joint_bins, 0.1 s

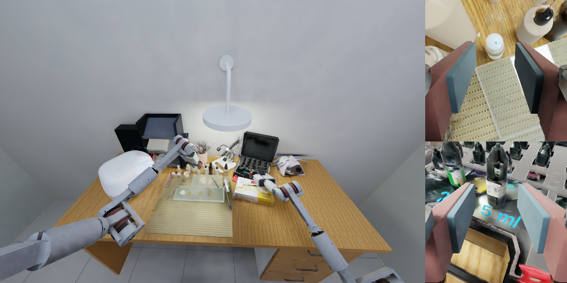R joints 120 -76 -112 -87 2 54 23, 741 -262 63, 87 2 -50, 3 -100 1, 35. L joints -131 -98 131 -72 -12 84 -20, 770 102 85, 39 -16 -91, -39 -92 -1, 32. Torso joints 515. Base. Camera 110 0 734, 82 0 -57, -1 -100 -1

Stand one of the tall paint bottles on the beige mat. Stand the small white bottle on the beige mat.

129 128 128 129 128 127 128 110 128 128 128 130 128 127 128 100 128 128 128 128
